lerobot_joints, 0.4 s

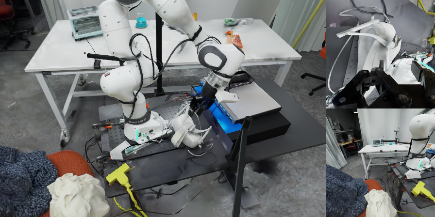R joints 106 -25 62 -151 11 111 -134, 266 -103 174, -47 -5 -88, -83 -30 46, 56. Camera -73 -768 888, 20 71 -68, 96 -27 0
{"j1.pos": 106.1, "j2.pos": -24.8, "j3.pos": 61.7, "j4.pos": -151.5, "j5.pos": 10.8, "j6.pos": 111.5, "j7.pos": -133.8, "grip.pos": 64}

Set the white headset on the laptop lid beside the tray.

{"j1.pos": 106.3, "j2.pos": -23.1, "j3.pos": 61.9, "j4.pos": -150.4, "j5.pos": 10.4, "j6.pos": 111.2, "j7.pos": -133.1, "grip.pos": 64}
